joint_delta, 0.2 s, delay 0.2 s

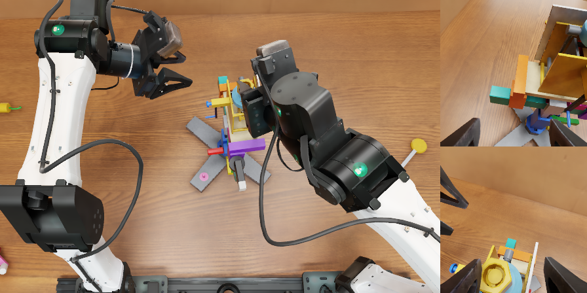R joints 39 75 80 -37 14 10, 331 -31 364, 81 35 -48, 39 -92 0, 50. L joints -2 108 110 -74 55 62, 394 98 300, 14 -83 -55, -97 -23 9, 54. Camera 21 36 913, 34 -1 -94, -2 -100 0

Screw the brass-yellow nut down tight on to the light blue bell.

R402508491500228331501 L500500500500500500499
